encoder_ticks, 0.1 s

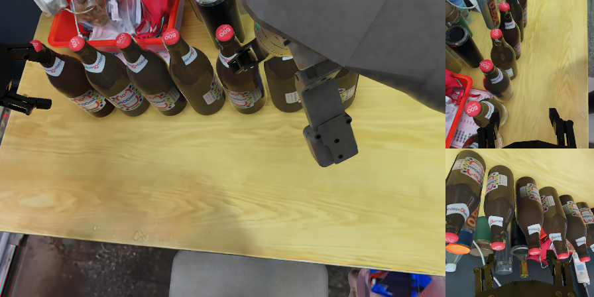R joints 64 59 -63 -119 -52 -57 56, 425 -153 281, 42 23 -88, -48 88 0, 71. L joints -102 76 115 -104 -57 17 -50, 405 184 277, 17 -70 -69, -97 -22 -1, 72. Camera 149 -209 704, 31 24 -92, 6 -97 -23
2775,2719,1327,689,1452,1401,2685,71,884,2911,3352,862,1396,2239,1480,72

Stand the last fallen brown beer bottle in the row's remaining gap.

2759,2731,1321,666,1435,1385,2664,72,884,2911,3352,862,1396,2239,1480,72
